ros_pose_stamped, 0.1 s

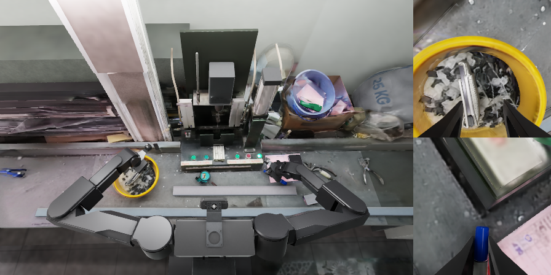R 369 -317 19, 26 42 -87, 86 -51 1, 15. L 363 355 129, 11 -9 -99, -63 -78 0, 43. Camera -89 24 1266, 48 0 -88, -1 -100 0
right_pose: {position: {x: 0.3694, y: -0.3173, z: 0.0194}, orientation: {x: -0.840, y: -0.479, z: -0.224, w: 0.125}}
right_gripper: {position: 0.0146}
left_pose: {position: {x: 0.3628, y: 0.3555, z: 0.1292}, orientation: {x: 0.941, y: -0.332, z: 0.064, w: 0.023}}
left_gripper: {position: 0.0434}

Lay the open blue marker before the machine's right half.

right_pose: {position: {x: 0.3690, y: -0.3156, z: 0.0325}, orientation: {x: -0.844, y: -0.480, z: -0.210, w: 0.118}}
right_gripper: {position: 0.0000}
left_pose: {position: {x: 0.3536, y: 0.2963, z: 0.1379}, orientation: {x: 0.928, y: -0.357, z: 0.096, w: 0.050}}
left_gripper: {position: 0.0454}
